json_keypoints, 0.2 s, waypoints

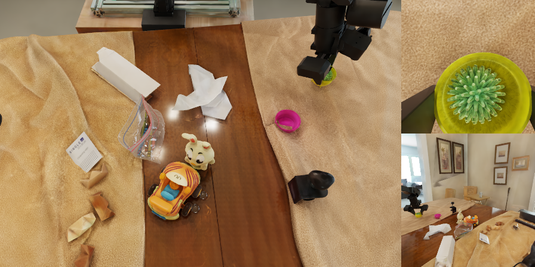R 318 439 51, 20 27 -94, 81 -59 0, 55. Camera 769 127 586, -45 0 -89, -1 100 0
{"arm": {"points": [294.9, 405.8, 163.9, 288.1, 460.6, 51.0, 348.7, 416.4, 50.7]}}

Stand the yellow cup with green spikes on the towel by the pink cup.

{"arm": {"points": [294.9, 406.0, 158.6, 289.0, 459.9, 45.7, 346.7, 417.8, 45.2]}}
